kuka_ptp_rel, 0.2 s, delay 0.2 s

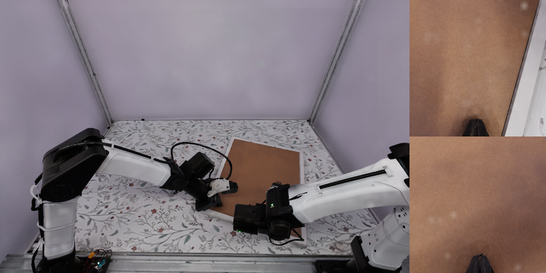R joints 78 94 51 -53 35 99, 143 -189 49, 55 -20 -81, -34 -94 0, 0. L joints -58 115 67 -8 18 25, 204 -30 27, 2 -62 -79, -100 -2 -2, 0. Camera -179 3 650, 77 2 -63, 2 -100 -2

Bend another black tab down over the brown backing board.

R: PTP_REL {A1 -7.32, A2 -2.25, A3 1.20, A4 -2.59, A5 -7.08, A6 -7.02}
L: PTP_REL {A1 0.07, A2 0.05, A3 0.08, A4 -0.05, A5 0.04, A6 0.06}
